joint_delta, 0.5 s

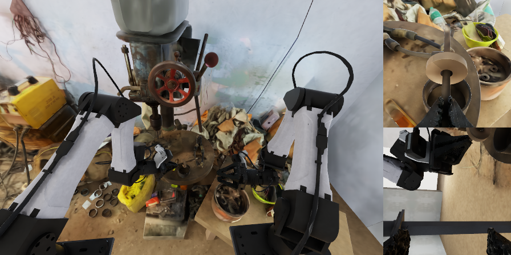R joints -26 154 56 -48 -72 -66, 229 -175 411, 21 96 -19, 11 -21 -97, 61. L joints -17 161 50 76 48 28, 329 0 348, 29 -88 -38, -95 -32 1, 7. Camera -63 -8 915, 75 -11 -65, -9 -99 6

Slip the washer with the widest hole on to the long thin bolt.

R500500500500500500501 L501528510521499504494
